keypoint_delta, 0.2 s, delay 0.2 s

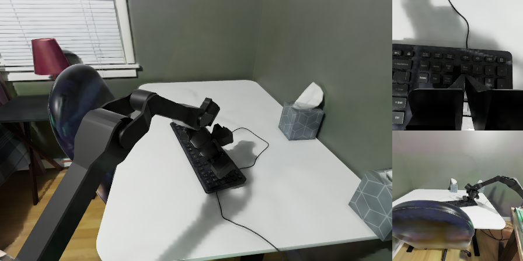R 84 473 555, 48 86 19, 39 -2 -92, 0. Camera 507, 0 52 85, 100 -1 0

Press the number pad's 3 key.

R489488477499501501499501501
